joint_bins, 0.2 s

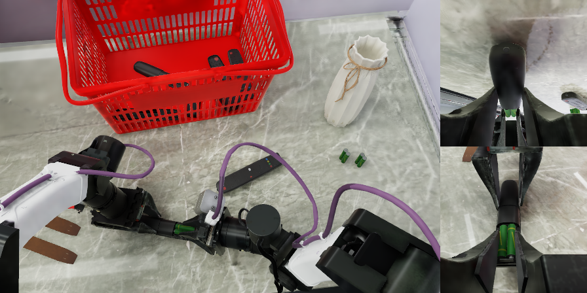R joints 49 112 32 68 -25 -3, 231 70 59, 26 95 -20, 96 -27 -3, 20. L joints -16 101 56 -46 17 -91, 251 145 33, -8 -29 -95, 97 -25 -1, 32. Camera 14 0 870, 44 0 -90, -1 -100 0

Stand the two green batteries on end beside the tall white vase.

128 128 128 127 127 127 0 128 128 128 128 129 129 0
